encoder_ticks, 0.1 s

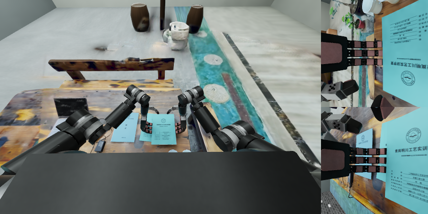R joints 142 -105 -113 -48 0 106 116, 515 -68 188, 75 24 -61, -66 20 -73, 117, tips -37 85 167, 82 204 221, 79 233 197, 77 252 165. L joints 28 106 132 38 -21 -102 54, 517 28 186, 78 -29 -56, 62 17 77, 118, tips -32 -92 165, 69 -214 207, 65 -237 178, 60 -259 149. Torso joints 16. Base. Camera 112 2 963, 55 0 -84, -1 -100 0
3666,853,758,1501,2052,3255,3368,117,-37,85,167,82,204,221,79,233,197,77,252,165,2369,3257,3548,2482,1807,887,2661,118,-32,-92,165,69,-214,207,65,-237,178,60,-259,149,16,0,0,2048

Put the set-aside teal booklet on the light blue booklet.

3666,853,758,1501,2052,3255,3368,117,-37,85,166,82,205,221,80,233,197,77,253,165,2369,3257,3548,2482,1807,887,2661,117,-32,-92,164,68,-215,207,64,-237,178,60,-259,150,16,0,10,2048
